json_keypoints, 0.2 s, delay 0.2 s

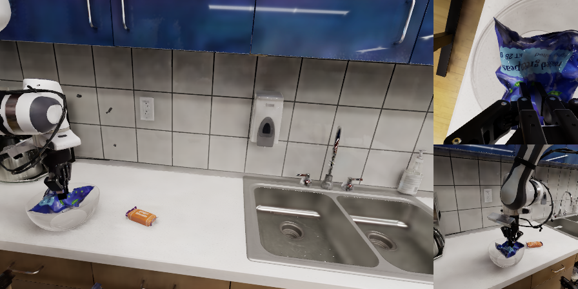R 467 153 116, 0 -1 -100, 94 35 0, 12. Camera -72 -358 499, 95 7 -31, 9 -99 6
{"arm": {"points": [466.6, 153.9, 235.9, 451.6, 147.0, 116.0, 481.7, 158.4, 115.9]}}

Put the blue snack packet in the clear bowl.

{"arm": {"points": [475.1, 157.8, 203.8, 465.3, 153.9, 83.9, 484.0, 161.0, 83.8]}}
